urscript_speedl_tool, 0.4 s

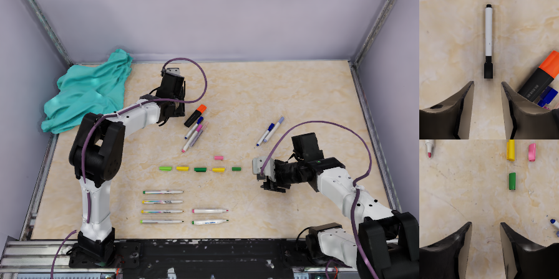R 134 897 362, -76 64 15, 0 -22 97, 38. L -154 921 645, -1 73 69, 100 1 1, 32. Camera 969, -3 87 49, 100 3 0

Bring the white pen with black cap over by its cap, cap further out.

speedl(in_tool([0.000, 0.000, 0.000, 0.00, 0.00, 0.00]), a=5) # right
rq_move(143) # right
speedl(in_tool([0.002, -0.001, 0.004, 0.00, 0.00, 0.00]), a=5) # left
rq_move(157) # left
